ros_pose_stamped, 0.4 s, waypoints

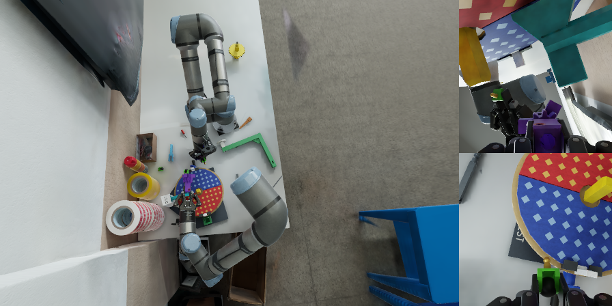R 217 -102 157, 17 35 -92, 97 9 22, 22. L 346 20 208, -33 -93 -18, 87 -38 32, 27. Camera 219 244 1429, -11 -24 -96, -91 42 0
right_pose: {position: {x: 0.2171, y: -0.1015, z: 0.1574}, orientation: {x: -0.647, y: -0.736, z: -0.195, w: 0.053}}
right_gripper: {position: 0.0219}
left_pose: {position: {x: 0.3462, y: 0.0197, z: 0.2081}, orientation: {x: 0.692, y: 0.329, z: -0.456, w: 0.451}}
left_gripper: {position: 0.0272}

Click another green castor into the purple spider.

right_pose: {position: {x: 0.2895, y: -0.1131, z: 0.2001}, orientation: {x: -0.737, y: -0.581, z: -0.340, w: 0.060}}
right_gripper: {position: 0.0000}
left_gripper: {position: 0.0001}
